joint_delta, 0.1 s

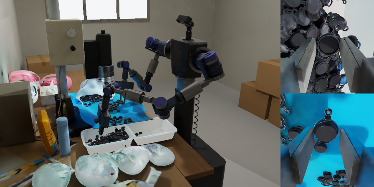R joints 116 -91 -84 -110 15 120 144, 412 -193 148, 21 29 -94, -82 57 -1, 25. L joints 27 79 -35 -54 -56 79 -53, 662 146 105, 13 -23 -96, 6 -97 24, 25. Camera 935 1678 930, -32 -88 -34, -94 34 0

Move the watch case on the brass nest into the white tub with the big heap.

R500500500500500500500489 L503500499510497493509489
